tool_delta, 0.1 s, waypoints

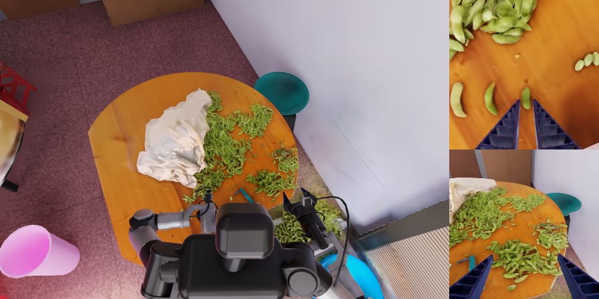R 352 1193 432, -24 28 93, 97 0 25, 90. L -48 1391 370, 0 94 34, 100 0 1, 20. Camera 1408, 2 88 48, 100 -2 0

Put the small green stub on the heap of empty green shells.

R487491508490491510457 L506494478500501501540
